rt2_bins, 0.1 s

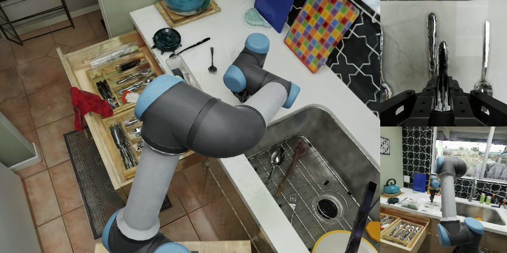R 624 -263 65, 0 0 -100, -44 90 0, 11. Camera -91 -41 1058, 51 -1 -86, -2 -100 0

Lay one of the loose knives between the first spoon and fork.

0 127 123 126 128 128 128 255
